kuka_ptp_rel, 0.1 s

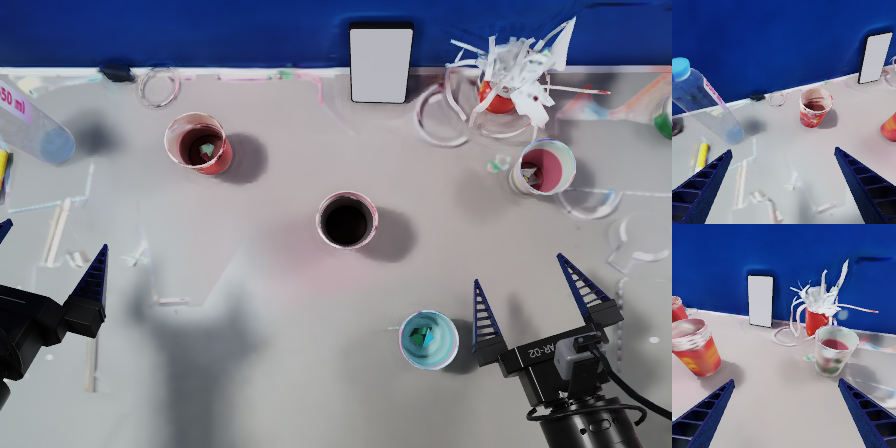R joints 32 -31 16 -120 -7 -3 -79, 319 -208 116, 93 29 -25, 29 -96 -2, 103. L joints 24 33 22 -143 49 56 97, 352 303 220, 82 -21 -54, -26 -97 -1, 103. Camera 299 5 857, 11 1 -99, 0 -100 -1

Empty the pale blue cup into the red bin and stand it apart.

R: PTP_REL {A1 -1.33, A2 -9.22, A3 3.49, A4 2.03, A5 -0.12, A6 -7.52, A7 2.75}
L: PTP_REL {A1 -0.35, A2 -3.69, A3 -4.48, A4 3.52, A5 -2.99, A6 -6.30, A7 3.87}
